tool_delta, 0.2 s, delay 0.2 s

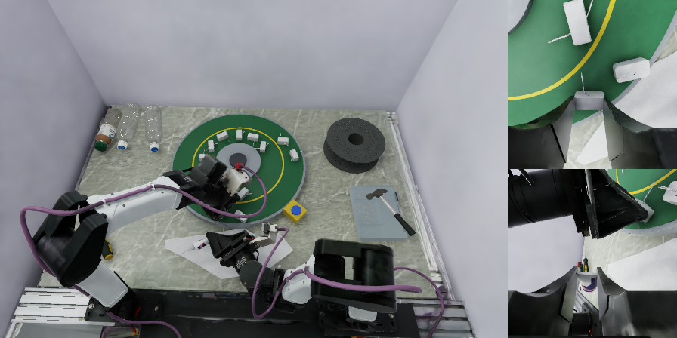R -107 752 276, -50 9 86, 35 93 11, 26. L -102 812 384, 39 88 28, 58 0 -81, 38. Camera 867, 0 84 54, 100 0 0

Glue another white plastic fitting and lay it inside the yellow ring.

R500500500500500500494 L509496475500496498462
